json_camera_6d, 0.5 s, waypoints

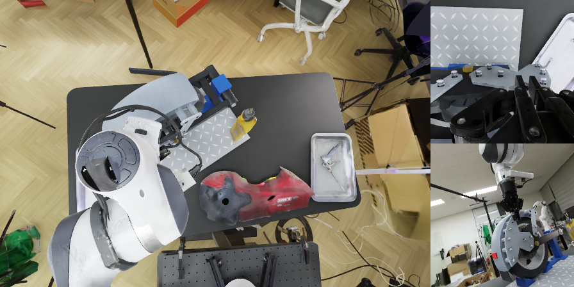R -185 57 562, -17 11 98, -82 53 -21, 13. Camera 904, 13 -17 -98
{"arm": {"position": [-0.185, 0.057, 0.562], "rotation": [0.544, 0.839, 0.005, -0.821, 0.534, -0.205], "gripper": 0.013}}

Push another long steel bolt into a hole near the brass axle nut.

{"arm": {"position": [-0.194, 0.043, 0.564], "rotation": [0.543, 0.839, 0.005, -0.822, 0.533, -0.200], "gripper": 0.000}}
